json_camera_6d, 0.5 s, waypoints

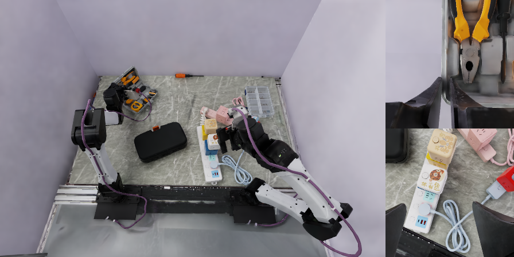R 145 31 804, -35 -34 87, 90 -39 21, 88. L -418 -231 1091, -8 -79 61, 15 60 79, 11. Camera 976, 0 -50 -87
{"right": {"position": [0.145, 0.031, 0.804], "rotation": [-0.266, -0.857, -0.442, 0.897, -0.388, 0.212], "gripper": 0.088}, "left": {"position": [-0.418, -0.231, 1.091], "rotation": [0.985, -0.153, -0.073, 0.151, 0.596, 0.788], "gripper": 0.011}}

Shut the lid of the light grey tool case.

{"right": {"position": [0.145, 0.032, 0.804], "rotation": [-0.265, -0.857, -0.442, 0.895, -0.389, 0.217], "gripper": 0.088}, "left": {"position": [-0.382, -0.228, 1.071], "rotation": [0.980, 0.014, 0.200, -0.190, 0.387, 0.902], "gripper": 0.000}}
